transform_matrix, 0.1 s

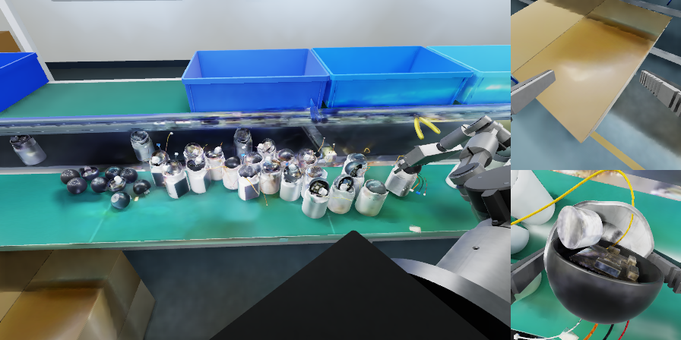R 379 -951 123, 40 -13 -91, -34 -94 -1, 85. L 591 400 -43, 74 2 -67, -1 -100 -4, 92. Base. Head -35 41. Camera 130 -32 760, 62 -44 -65, -58 -81 0
right matrix: 0.853 -0.340 0.395 0.379 -0.313 -0.941 -0.131 -0.951 0.417 -0.012 -0.909 0.123; gripper: 0.085
left matrix: 0.669 -0.005 0.743 0.591 -0.034 -0.999 0.023 0.400 0.743 -0.041 -0.668 -0.043; gripper: 0.092
base: 0.000 0.000 0.000
head: -0.618 0.721

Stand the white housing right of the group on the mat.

right matrix: 0.854 -0.340 0.394 0.379 -0.313 -0.940 -0.132 -0.953 0.416 -0.011 -0.909 0.120; gripper: 0.043
left matrix: 0.669 -0.006 0.743 0.591 -0.035 -0.999 0.024 0.400 0.743 -0.042 -0.668 -0.043
